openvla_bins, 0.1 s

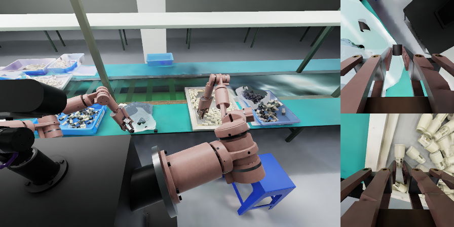R 231 27 1021, -2 68 73, 93 -25 26, 12. L -266 112 929, 25 68 69, -53 69 -49, 22. Camera 768, 0 -71 -70

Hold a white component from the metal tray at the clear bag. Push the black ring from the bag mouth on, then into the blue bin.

120 121 121 134 122 124 0 127 121 122 128 126 126 0
